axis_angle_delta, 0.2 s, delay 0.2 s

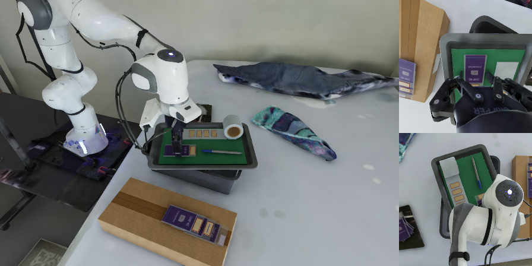R 540 -116 138, 0 0 -100, -32 95 0, 68. Camera 805 -671 714, -25 73 -64, 95 32 0

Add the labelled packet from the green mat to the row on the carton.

position: 0.2 0.1 -0.8; rotation: -0.42 0.82 -0.39 0.2; gripper: 6.7
